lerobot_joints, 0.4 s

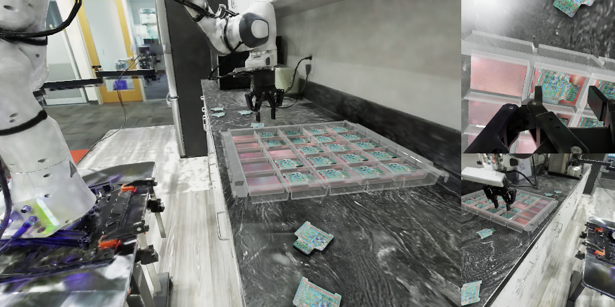R joints 7 28 15 -106 -19 131 114, 606 203 74, 4 -11 -99, 99 12 2, 55. Camera 334 -521 324, 17 88 -45, 98 -21 -3
{"j1.pos": 7.2, "j2.pos": 27.5, "j3.pos": 14.5, "j4.pos": -105.6, "j5.pos": -18.7, "j6.pos": 130.5, "j7.pos": 114.5, "grip.pos": 63}

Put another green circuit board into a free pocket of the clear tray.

{"j1.pos": 18.9, "j2.pos": 37.0, "j3.pos": 9.1, "j4.pos": -92.6, "j5.pos": -11.7, "j6.pos": 123.5, "j7.pos": 145.6, "grip.pos": 63}
